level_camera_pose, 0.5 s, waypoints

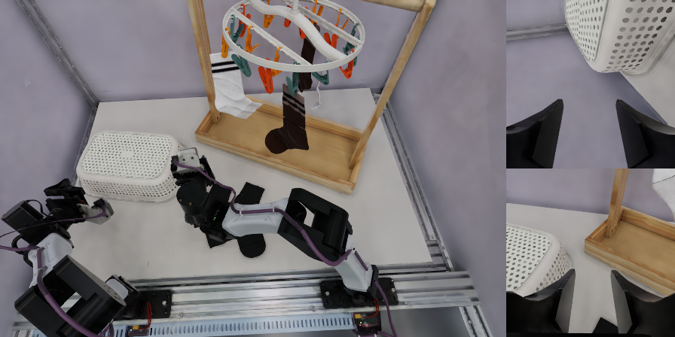R -174 699 459, -17 -2 99, 98 -8 17, 40. L -525 749 391, 5 40 91, 8 91 -41, 58. Camera 888, -2 85 52, 100 2 0
R456675365483498599598492517040 L369687348505540591508591459058

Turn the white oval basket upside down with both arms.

done
